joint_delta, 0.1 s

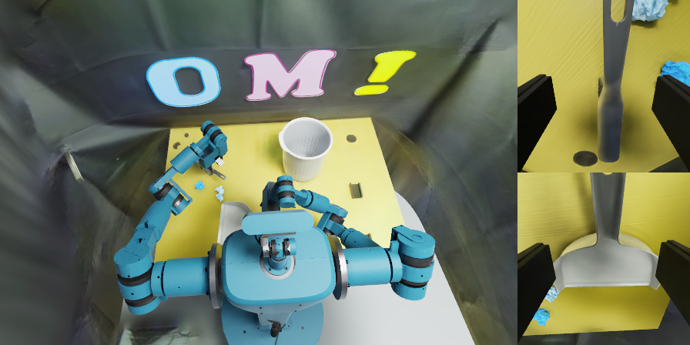R joints 142 -111 31 96 45 -115 5, 325 23 149, 4 27 -96, -100 10 -1, 61. L joints -144 -90 144 -71 -39 105 85, 595 234 132, 5 4 -100, -69 72 -1, 59. Camera -198 39 1359, 51 -1 -86, -5 -100 -2

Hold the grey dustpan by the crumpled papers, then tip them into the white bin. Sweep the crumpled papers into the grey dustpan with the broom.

R474528454479487561486489 L508504475553474469545487
